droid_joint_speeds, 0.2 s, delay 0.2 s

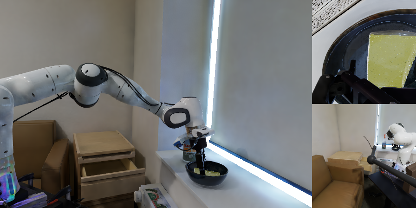R joints -19 71 -44 -64 41 130 17, 545 -599 91, 2 -24 -97, 98 18 -2, 90. Camera -379 -817 498, 89 45 -11, 46 -89 3

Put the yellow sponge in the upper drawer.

[0.00, -0.01, 0.00, 0.00, 0.02, -0.02, 0.01, 0.44]
